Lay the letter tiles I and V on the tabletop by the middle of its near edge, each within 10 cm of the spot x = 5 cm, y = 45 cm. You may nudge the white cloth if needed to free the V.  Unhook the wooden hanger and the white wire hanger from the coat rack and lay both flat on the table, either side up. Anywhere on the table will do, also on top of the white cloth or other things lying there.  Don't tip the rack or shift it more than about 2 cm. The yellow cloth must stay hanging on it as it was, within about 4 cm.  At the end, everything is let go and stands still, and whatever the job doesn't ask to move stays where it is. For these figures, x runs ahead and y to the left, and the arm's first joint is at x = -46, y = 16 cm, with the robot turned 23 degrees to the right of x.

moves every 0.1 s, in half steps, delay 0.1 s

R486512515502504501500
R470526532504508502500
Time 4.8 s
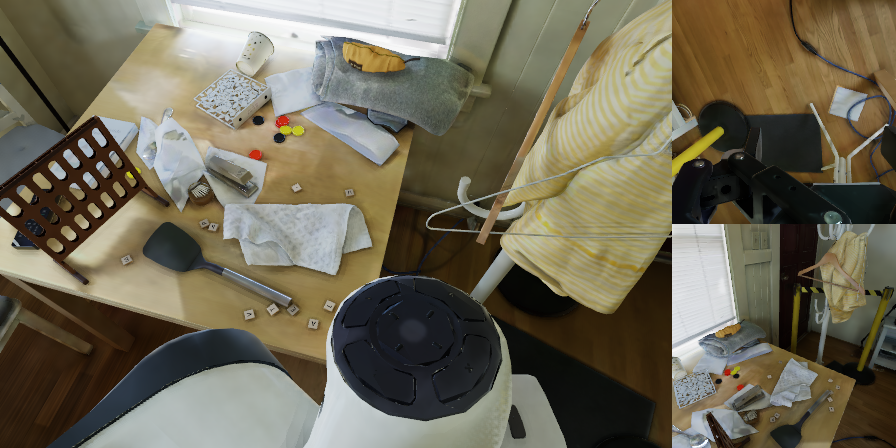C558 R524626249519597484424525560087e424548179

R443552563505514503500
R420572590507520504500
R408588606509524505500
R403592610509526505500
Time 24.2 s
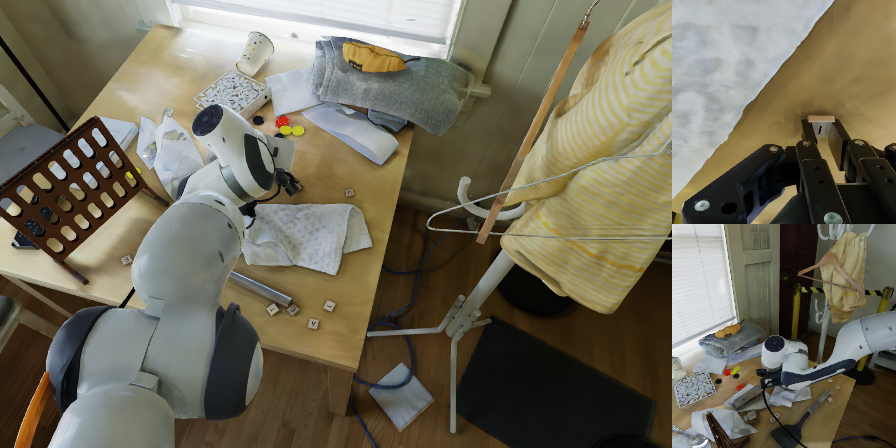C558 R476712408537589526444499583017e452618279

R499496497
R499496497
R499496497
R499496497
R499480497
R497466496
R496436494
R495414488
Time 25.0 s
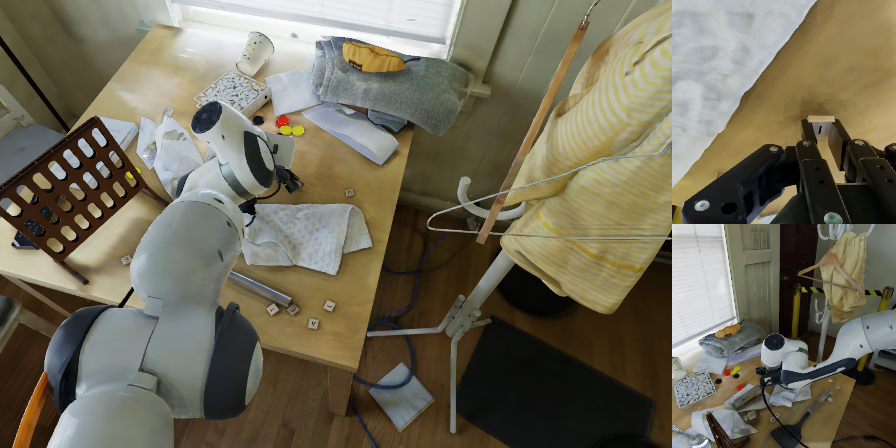C558 R476709409538589527445498583017e451615279

R467408459
R440410429493498501490
R408432394493496501490
R389450371493498501490
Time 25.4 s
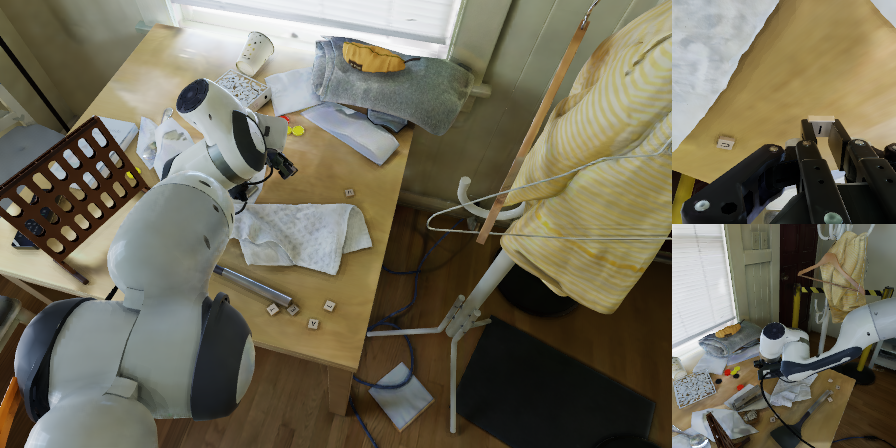C558 R468694406537589528442499582017e449601275

R377474354
R374490343497500501490
R376498342499498502490
R381500342
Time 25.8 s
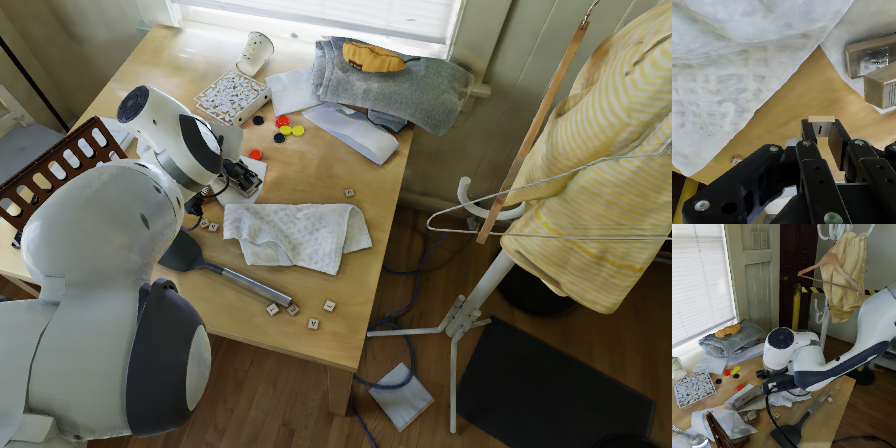C558 R450692391537589527440500580017e443585269

R385498347501500503490
R387494352502500501490
R389492358
R387490361504500502490
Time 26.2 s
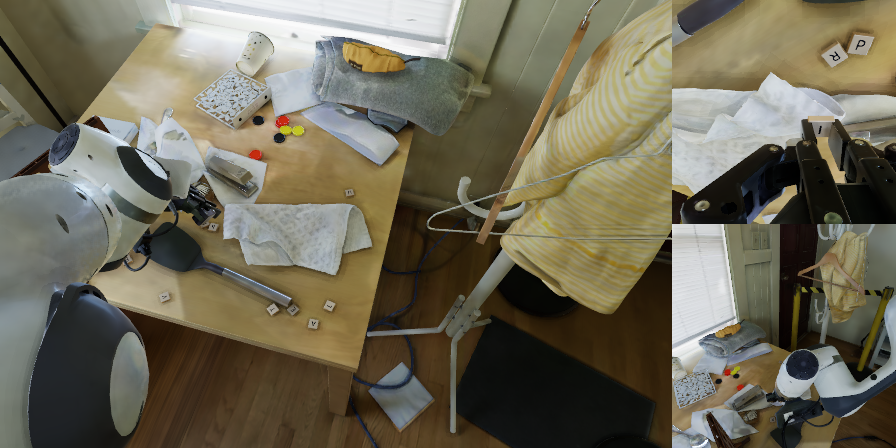C558 R428692369537589527438502579017e436571259

R388494368504498502490
R388496373
R397514385
R405530395503500504490
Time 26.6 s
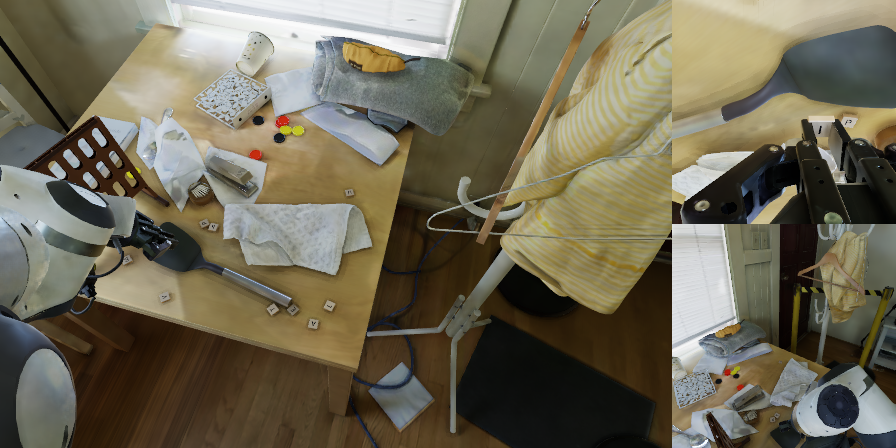C558 R411693353536589528436502577017e430566253

R421554412
R431570424
R454576454
R472580479504504505490
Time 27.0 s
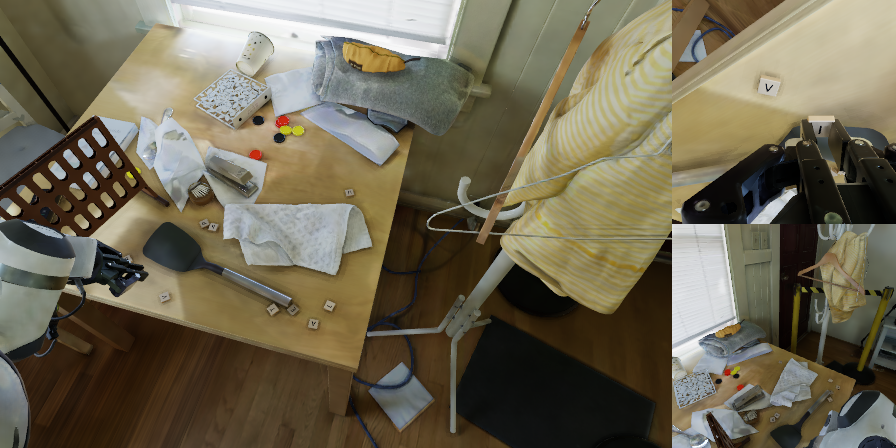C558 R399702339536589528435502576017e425565251

R488570501504504505490
R497558510504504505490
R498542517503504504490
R494530520504504505490
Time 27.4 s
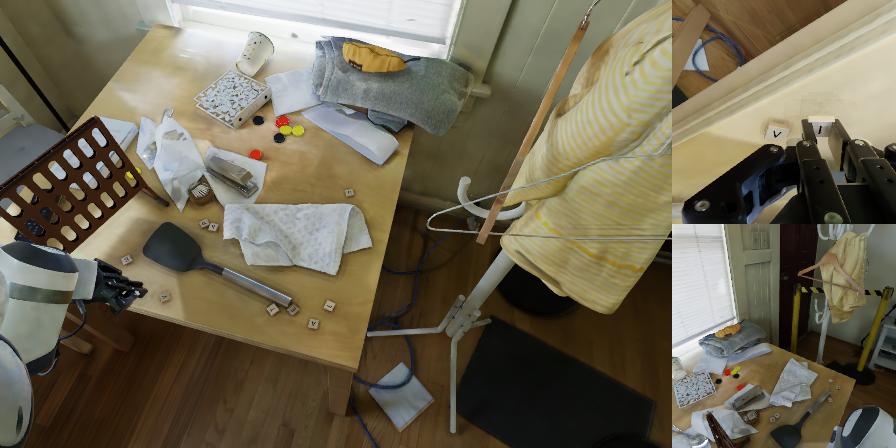C558 R399709336536589528435503576017e424568253

R491520522504504505490
R489514521504504505490
R490512520504502505490
R490510520504502505490
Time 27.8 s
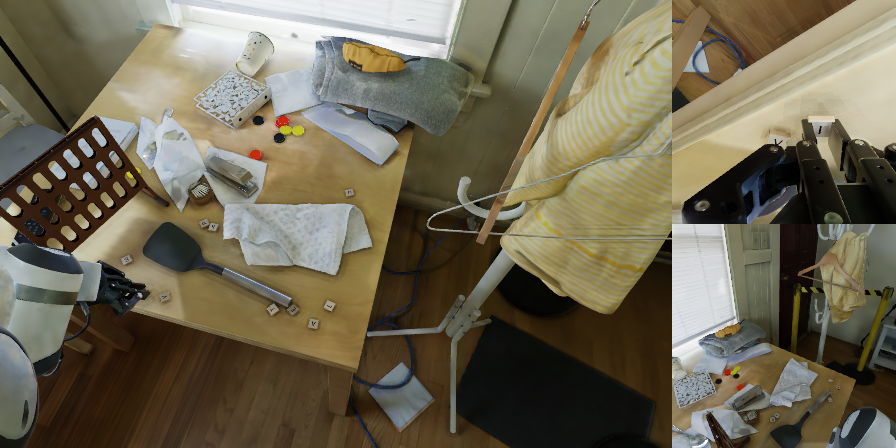C558 R399710337536589528436502576017e424569254

R493510519504504505490
R493512519504504505490
R494510517
R495510511
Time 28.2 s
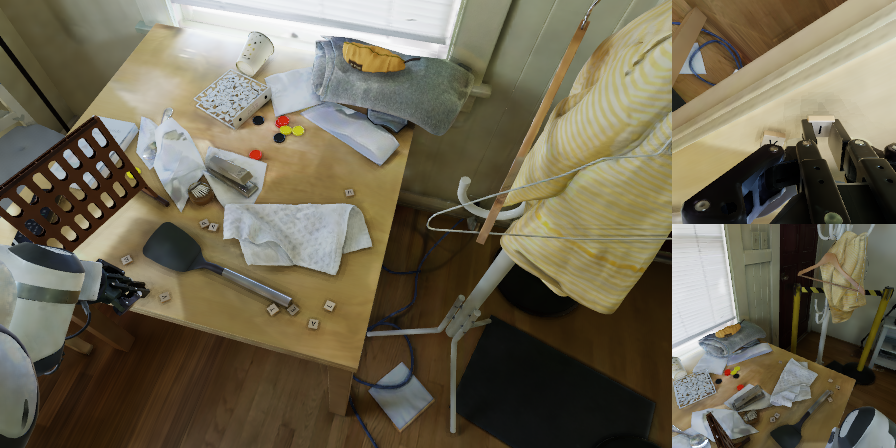C558 R398711339535589529436500577017e423570255

R496506507
hold
hold
hold
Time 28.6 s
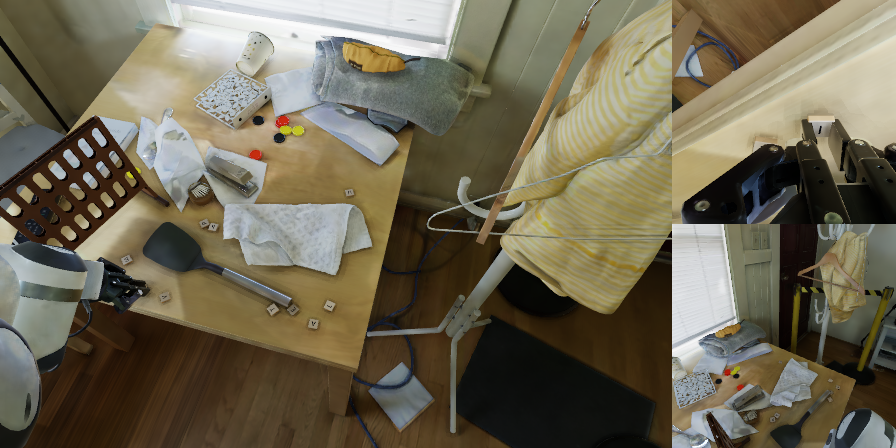C558 R398712339535589529437499577017e423571256

R501496498
R502496496
R502496496
R502496496
R502498496
R502496496
R502498496
R502498496498500499515
R502498496498500499515
R502498496498500499515
